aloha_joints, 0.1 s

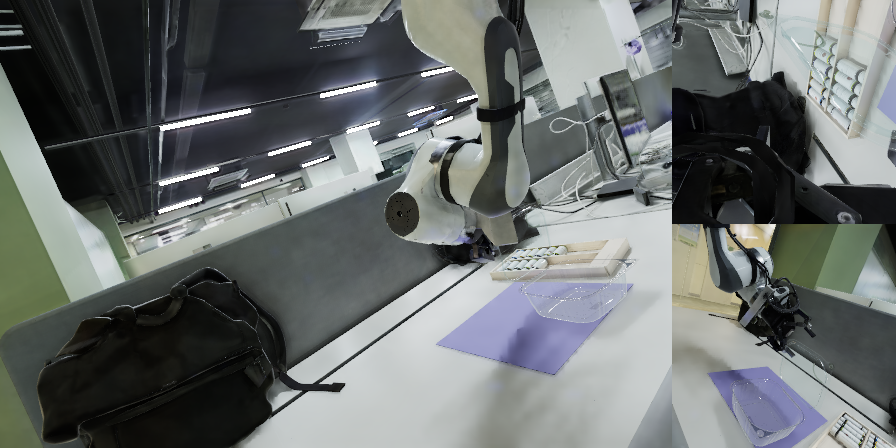R joints 54 30 -40 -129 -66 125 55, 539 -77 197, 24 -89 -38, -9 37 -92, 83. Camera 60 579 377, 86 -51 -5, -49 -79 -38
[0.936, 0.520, -0.693, -2.255, -1.146, 2.180, 0.968, 1.00]

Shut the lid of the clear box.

[0.970, 0.219, -0.760, -2.496, -1.270, 2.235, 0.958, 1.00]
